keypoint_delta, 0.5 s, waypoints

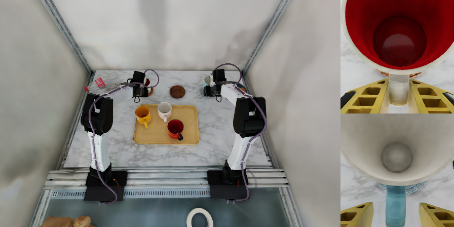R 264 779 611, 1 84 54, 100 -2 2, 45. L -174 794 622, 3 82 57, 100 1 -6, 15. Camera 852, 1 86 50, 100 -1 0

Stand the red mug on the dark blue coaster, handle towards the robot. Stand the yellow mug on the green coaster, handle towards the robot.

R486446445509501505517493503 L491516491515518477452512475
